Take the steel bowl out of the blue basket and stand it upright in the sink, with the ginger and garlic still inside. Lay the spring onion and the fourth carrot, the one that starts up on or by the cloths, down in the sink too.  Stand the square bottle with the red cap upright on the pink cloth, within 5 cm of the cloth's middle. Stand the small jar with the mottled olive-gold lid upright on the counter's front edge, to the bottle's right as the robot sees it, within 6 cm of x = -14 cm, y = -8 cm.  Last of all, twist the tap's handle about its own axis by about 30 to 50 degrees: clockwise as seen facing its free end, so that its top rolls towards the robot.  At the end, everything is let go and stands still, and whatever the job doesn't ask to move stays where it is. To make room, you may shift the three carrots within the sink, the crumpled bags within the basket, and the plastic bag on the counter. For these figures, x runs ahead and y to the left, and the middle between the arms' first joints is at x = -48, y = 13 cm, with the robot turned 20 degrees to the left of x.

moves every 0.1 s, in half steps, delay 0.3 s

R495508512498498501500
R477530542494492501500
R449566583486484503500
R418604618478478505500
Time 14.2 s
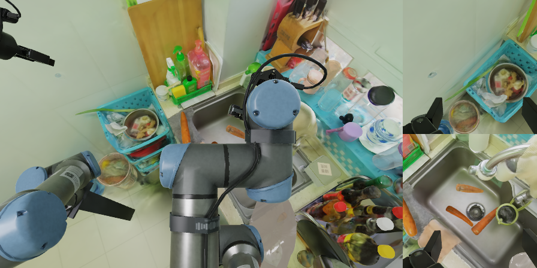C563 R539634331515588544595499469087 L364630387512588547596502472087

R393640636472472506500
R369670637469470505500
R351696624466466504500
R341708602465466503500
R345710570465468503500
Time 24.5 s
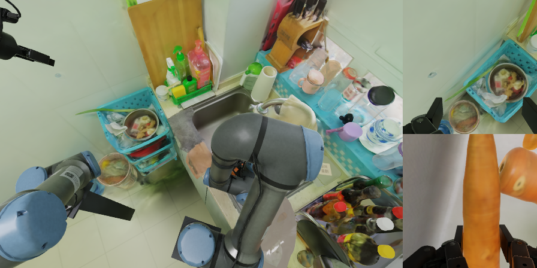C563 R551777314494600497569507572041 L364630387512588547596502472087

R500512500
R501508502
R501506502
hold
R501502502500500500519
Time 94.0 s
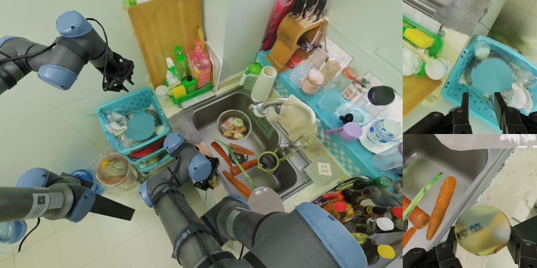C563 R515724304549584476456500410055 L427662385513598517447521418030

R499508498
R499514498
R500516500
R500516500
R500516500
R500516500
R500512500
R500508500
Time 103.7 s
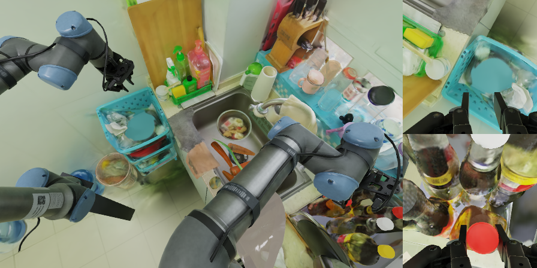C563 R618676276531588465426499433033 L427662385513598517447521418030

R498486505
R501494502
R501496502
R501496502
hold
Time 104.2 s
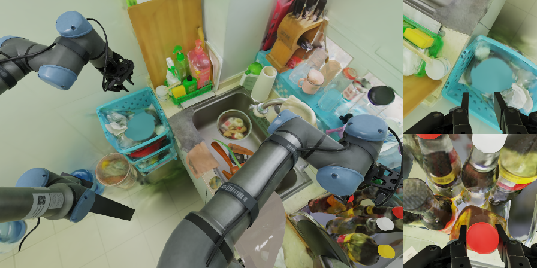C563 R617671278531588465426499433033 L427662385513598517447521418030

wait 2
R497498506
R485500528500494500490
R465504559500488500490
R443510589500480500490
R422514609500476500490
R402518626501470502490
R379520634501466502490
R357522636501462502490
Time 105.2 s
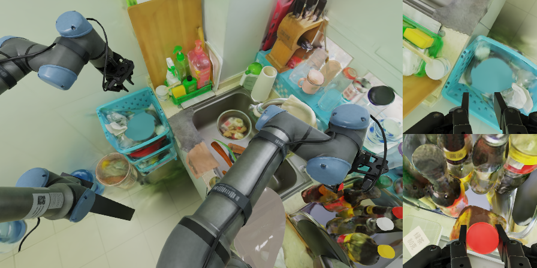C563 R610671290534588468432500427033 L427662385513598517447521418030

R338522631500460500490
R325524619498458501490
R313526603498458501490
R307526584498456501490
R307526563500456500490
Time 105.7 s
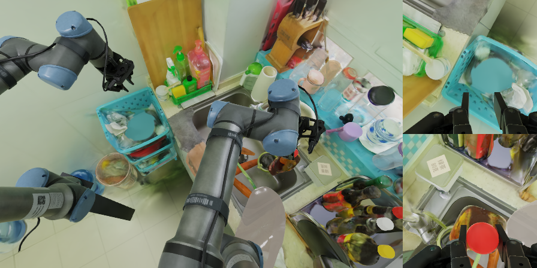C563 R580676321541589480455501411033 L427662385513598517447521418030

R312526543499456498490
R319526525499460498490
R333524509499462498490
R350522498499464498490
R371522487499468498490
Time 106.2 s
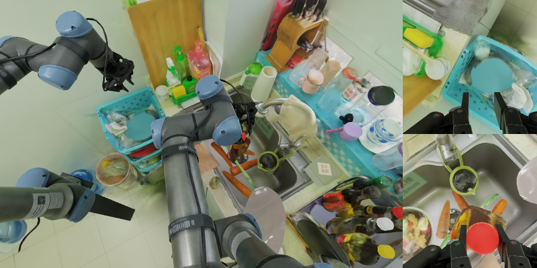C563 R536681338546589495488500401033 L427662385513598517447521418030

R391520483499472498490
R415516481500478500490
R438512485500482500490
R465508489499490498490
R486506494
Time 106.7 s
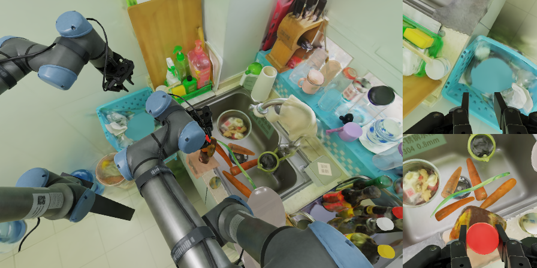C563 R505685337546588507514500401033 L427662385513598517447521418030

R498504496
hold
hold
hold
R502508499
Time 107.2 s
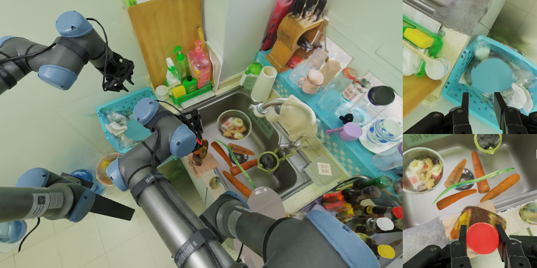C563 R498687335546588510521500402033 L427662385513598517447521418030

R502514499
R500518500
R500520500
R500520500
R500518500
R500512500
R500508500
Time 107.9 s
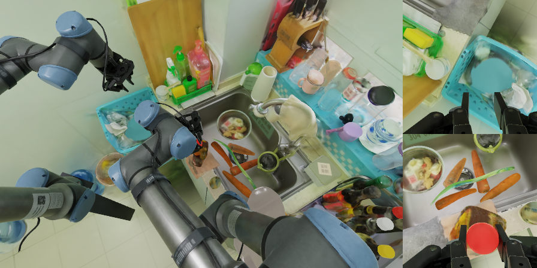C563 R498690335546588510521500402033 L427662385513598517447521418030

R500506500
R500506500
R502504499500500500525
R501502497500500500525
R501500497500500500525
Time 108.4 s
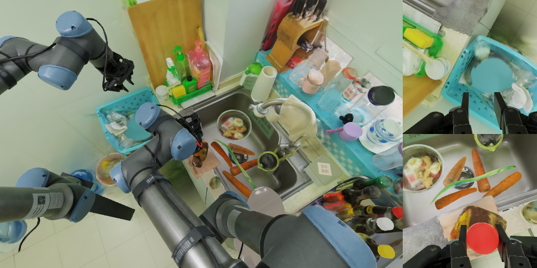C563 R498692335546588510521500402033 L427662385513598517447521418030

R499500498500500500519
R500500500498500501506
hold
R498488501
R496474500
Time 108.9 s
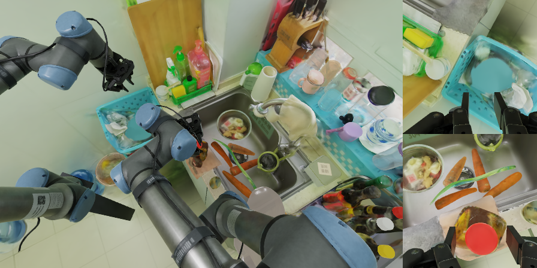C563 R498692335546588510521500402058 L427662385513598517447521418030

R496472500
R497472499
R497472499
R496466500
R496466500
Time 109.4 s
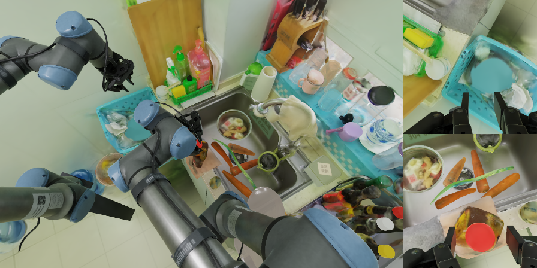C563 R498689335546588509521500402058 L427662385513598517447521418030

R496474500
R497474499
R496472500
R498476501
R498488501
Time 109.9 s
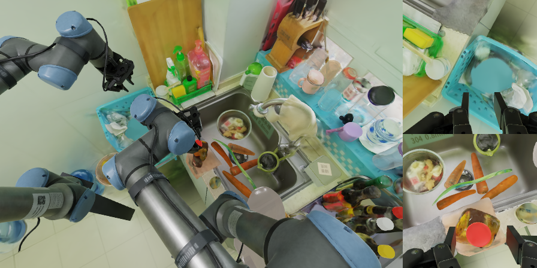C563 R497682335546588509521500402058 L427662385513598517447521418030

hold
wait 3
R512502498498498496500
R549504490492494484500
R602506478481488465500
R650502464468482449500
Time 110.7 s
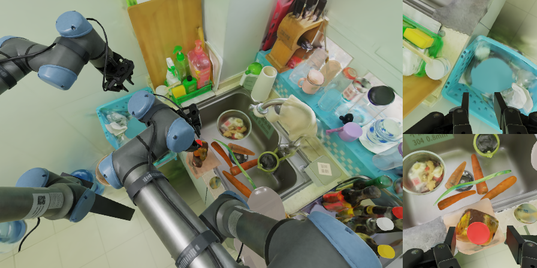C563 R497679335546588509521500402058 L427662385513598517447521418030

R684494450455476436500
R703478438440470430500
R706462432425464426500
R693448432411462429500
R675440437400462435500
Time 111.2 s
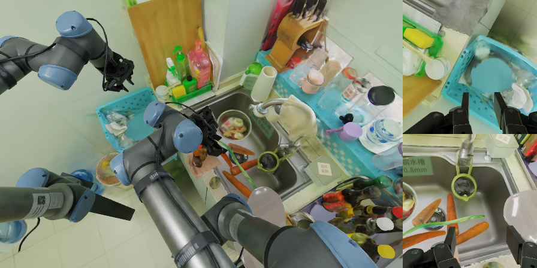C563 R526678327573568499528469409058 L427662385513598517447521418030

R650442446395464442500
R625450454392468450500
R601464465394470461500
R578480472403476470500
R559492478417480480500
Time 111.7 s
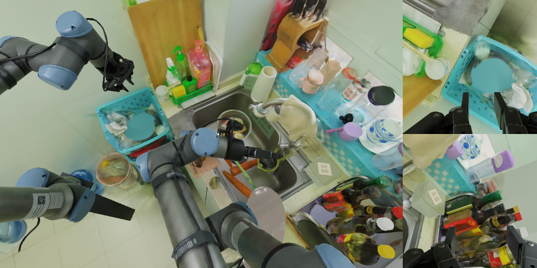C563 R567666313598518494515407466058 L427662385513598517447521418030

R542502485436486486500
R524504490460492492500
R511504494482496496500
hold
hold
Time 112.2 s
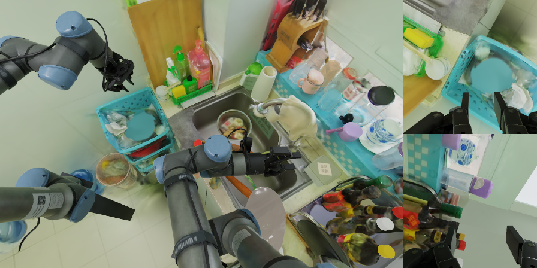C563 R582662308600498507496405532058 L427662385513598517447521418030

hold
hold
R502502504497498499500
R506506515488492499500
R510514528477482499500
R512526539463472499500
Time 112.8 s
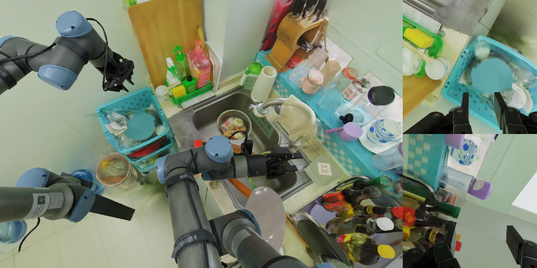C563 R583663307600497508494407537058 L427662385513598517447521418030

R510540545455464501500
R505556545450462504500
R499570541449460506500
R492582531448462509500
R484586522451464510500
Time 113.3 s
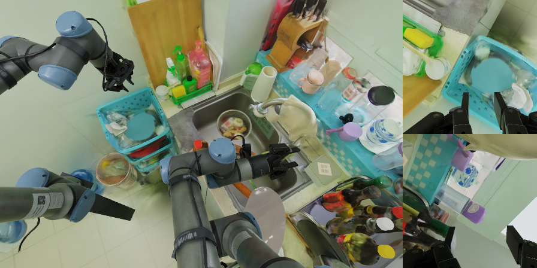C563 R585668315596501527485418556058 L427662385513598517447521418030

R481580510456470512500
R483566502467476511500
R487542498479486507500
R495520498490494503500
R497504499
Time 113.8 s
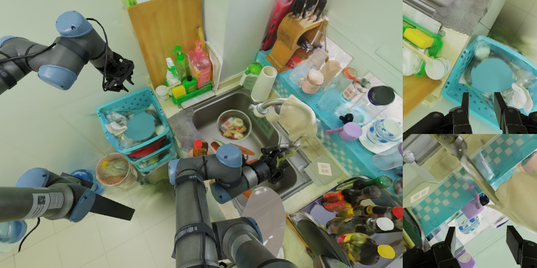C563 R582686321584523549471442576058 L427662385513598517447521418030

hold
hold
hold
R500500504496500497500
R502502512481498494500
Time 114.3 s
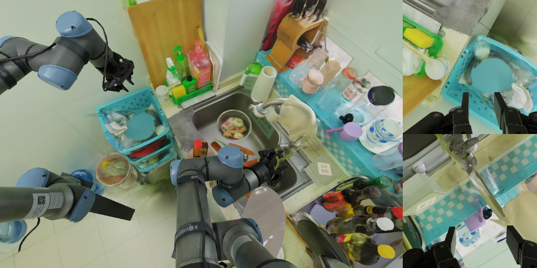C563 R581690320582528551469447579058 L427662385513598517447521418030

R503508523459498487500
R506516533437496483500
R506524542421494478500
R508530550406492477500
R509540556395488476500
R514550561389486477500
R516560560385484479500
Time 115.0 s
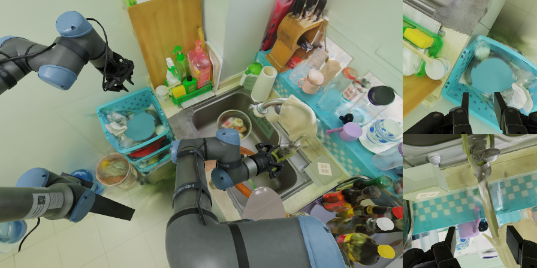C563 R582693327584538539462488592058 L427662385513598517447521418030

R516566557384486482500
R516572552387486487500
R515574546395486490500
R514572540407486495500
R512564532421488496500
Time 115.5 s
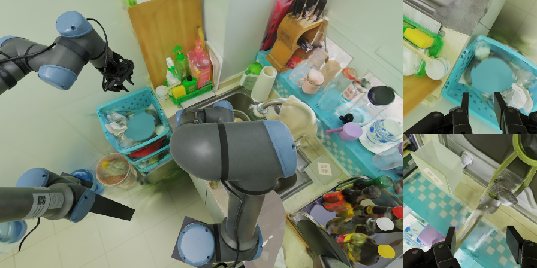C563 R585705341588546510458568560058 L427662385513598517447521418030

R509550522440492498500
R507532512463496499500
R505514504484498499500
R503504501
hold
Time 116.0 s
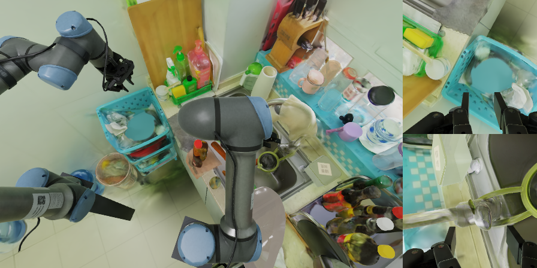C563 R588719349590542489458591502058 L427662385513598517447521418030

hold
hold
R508506498500500500472
R516508496500500500472
R520510496500500500472
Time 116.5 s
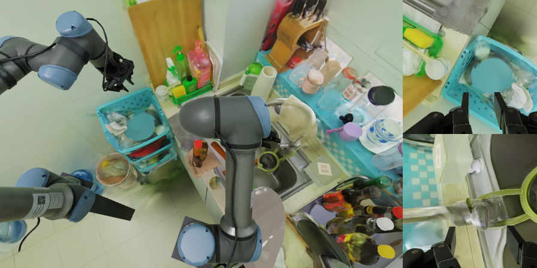C563 R588721349590541488458591498058 L427662385513598517447521418030

R520508499500500500488
R518508500
R515508499
R513508500
R513506500
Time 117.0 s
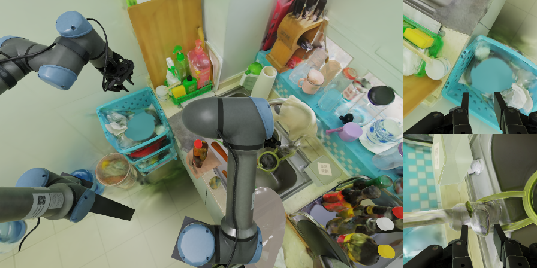C563 R591722348590541488458591498030 L427662385513598517447521418030

R512506501
R511504499
R509504500
R506502499
R505502502
